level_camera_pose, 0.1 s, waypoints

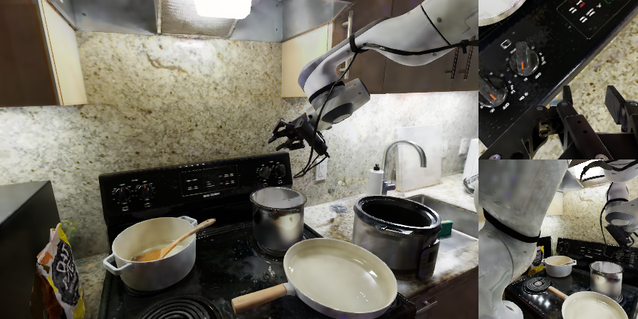R 130 175 886, -68 55 49, -69 -71 -16, 40. Camera 584, -1 25 97, 100 3 0
R532544472432555549431429484040

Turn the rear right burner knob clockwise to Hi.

R535546466436560547428432489040
